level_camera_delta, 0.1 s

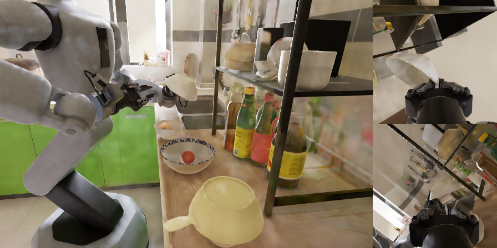R -116 160 746, 52 -1 85, 55 76 -33, 26. L -48 124 873, 15 -53 -83, -37 -81 45, 9. Camera 392, 0 35 94, 100 -1 0

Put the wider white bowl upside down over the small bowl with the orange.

R518504519538487507501 L513485502499512507491
